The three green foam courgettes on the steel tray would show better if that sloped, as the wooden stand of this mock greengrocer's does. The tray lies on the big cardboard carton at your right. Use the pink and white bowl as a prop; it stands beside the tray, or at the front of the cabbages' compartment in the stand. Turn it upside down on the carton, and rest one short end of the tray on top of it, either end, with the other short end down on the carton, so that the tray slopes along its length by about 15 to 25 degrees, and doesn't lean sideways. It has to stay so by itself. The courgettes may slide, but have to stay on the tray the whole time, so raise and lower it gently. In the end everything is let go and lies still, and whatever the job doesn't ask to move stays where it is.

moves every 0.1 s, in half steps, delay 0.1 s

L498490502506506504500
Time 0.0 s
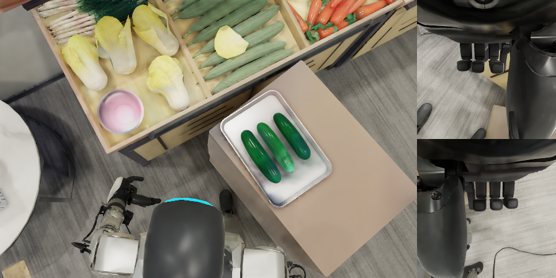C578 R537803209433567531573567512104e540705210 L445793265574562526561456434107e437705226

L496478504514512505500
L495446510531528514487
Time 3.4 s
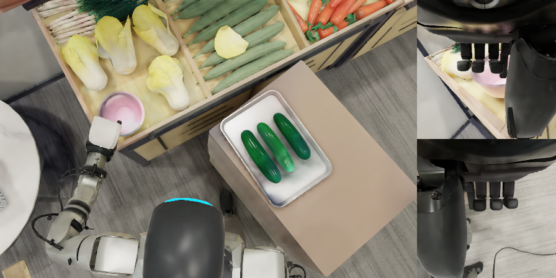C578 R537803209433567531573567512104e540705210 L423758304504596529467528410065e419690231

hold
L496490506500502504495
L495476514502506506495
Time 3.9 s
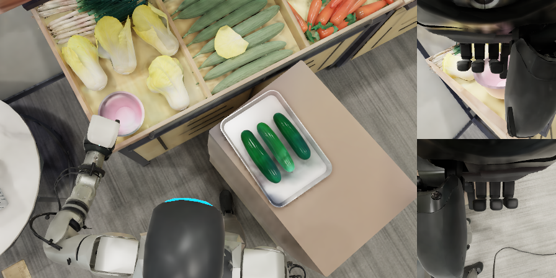C578 R537803209433567531573567512104e540705210 L422755306501595530465528411057e418689232

L502492520502508506500
L500502504
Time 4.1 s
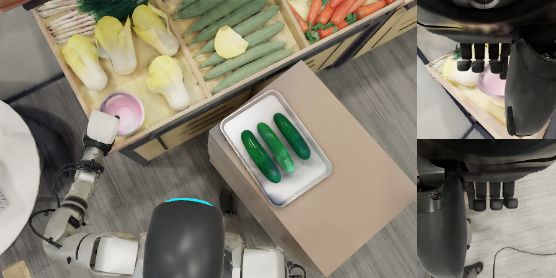C578 R537803209433567531573567512104e540705210 L422754309500595531462529412055e418689233

L502504498
hold
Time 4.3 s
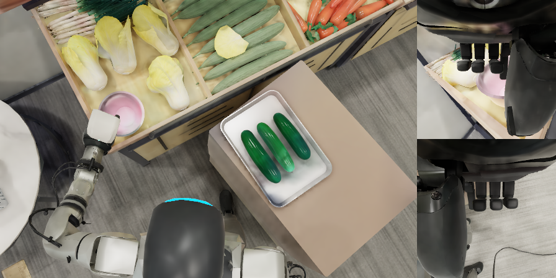C578 R537803209433567531573567512104e540705210 L422754309500595531461528412055e418689234

hold
hold
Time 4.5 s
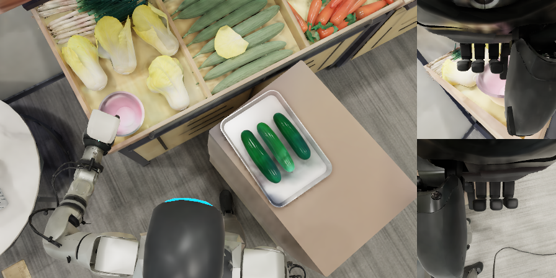C578 R537803209433567531573567512104e540705210 L422754309500595531461528412055e418689234

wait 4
L500510502502500502484
L502520502504500502484
L500532502504500502480
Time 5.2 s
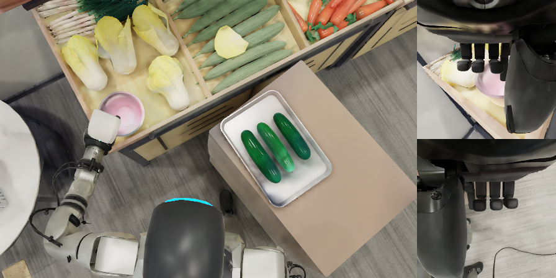C578 R537803209433567531573567512104e540705210 L422755309500595532460529413037e419690234

L496536502500500502487
L496540504498500502488
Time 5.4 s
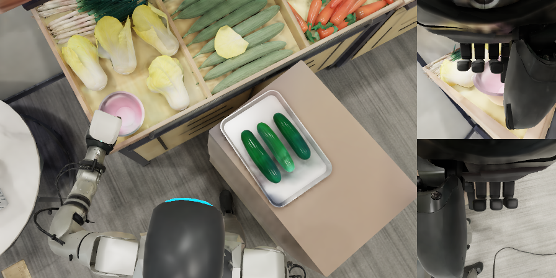C578 R537803209433567531573567512104e540705210 L422758310499594533460530413023e420692236

L498542504498500500494
L500536502498500498492
